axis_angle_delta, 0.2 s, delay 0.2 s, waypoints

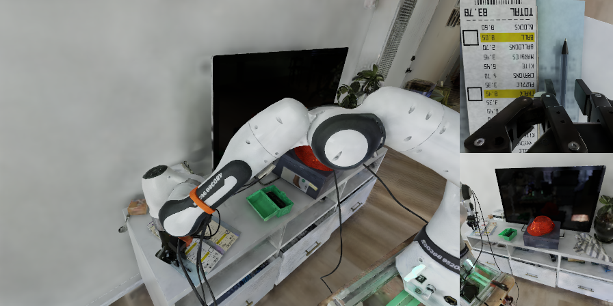R 556 -404 27, -8 17 -98, 89 46 1, 28. Camera 644 51 731, -42 -74 -53, -89 46 5

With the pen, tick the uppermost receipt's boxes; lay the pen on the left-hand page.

position: 0.3 -0.3 -1.0; rotation: -0.63 0.22 -0.74 1.5; gripper: 2.8
